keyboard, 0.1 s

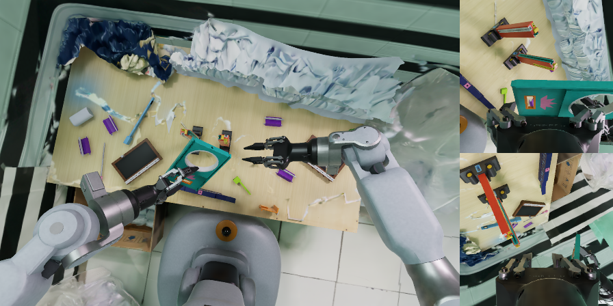R 42 666 41, -93 37 0, -17 -44 -88, 34. L -117 639 -26, 59 75 29, 56 -64 52, 93. Camera 987, -1 100 6, 100 1 0

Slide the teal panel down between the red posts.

R> d3 r35 s14 k3 j3 x1 L> x41
